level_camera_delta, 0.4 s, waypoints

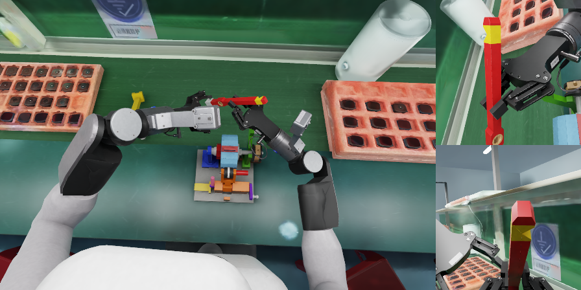R 44 531 305, -77 -29 57, 57 10 82, 14. L -24 560 292, 62 64 46, 10 51 -85, 70. Camera 841, 0 94 33, 100 0 0

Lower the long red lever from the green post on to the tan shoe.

R500500500500500500486 L506499502482504518501
